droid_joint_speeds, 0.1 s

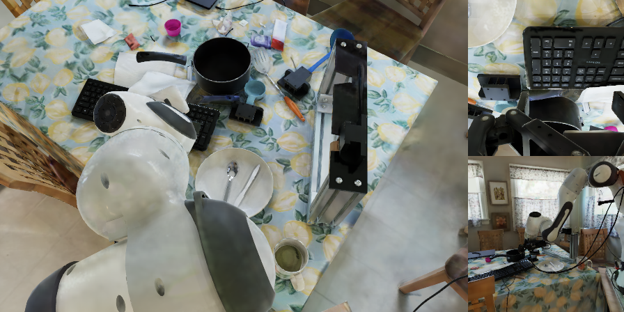R joints 23 24 -26 -120 -38 162 73, 670 -44 154, 38 -35 -86, 61 79 -5, 83. Camera 136 -8 971, 43 -15 -89, -34 -94 0

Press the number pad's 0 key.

[-0.01, -0.01, 0.01, -0.01, -0.02, 0.00, 0.01, 0.00]
